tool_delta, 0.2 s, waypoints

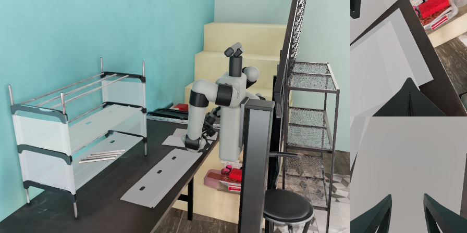R 176 927 2223, -56 83 2, 4 0 100, 37. L 172 927 1991, 23 64 74, 67 44 -60, 0. Camera 943, 0 34 94, 100 0 0

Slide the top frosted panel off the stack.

R466509487500496500501 L500500500500500500500
